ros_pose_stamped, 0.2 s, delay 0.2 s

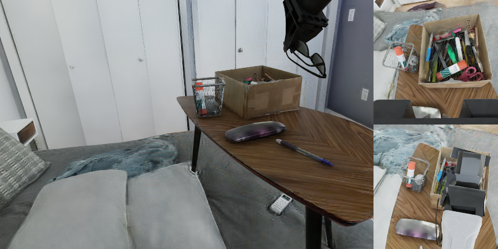R 497 19 213, 67 17 -73, 1 -98 -21, 17. Camera -58 474 304, 88 -26 -39, -31 -95 -6
pose: {position: {x: 0.4975, y: 0.0195, z: 0.2126}, orientation: {x: -0.929, y: 0.033, z: -0.355, w: 0.103}}
gripper: {position: 0.0165}

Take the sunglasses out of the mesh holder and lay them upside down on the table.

pose: {position: {x: 0.4810, y: -0.0060, z: 0.1812}, orientation: {x: -0.939, y: -0.021, z: -0.306, w: 0.157}}
gripper: {position: 0.0017}
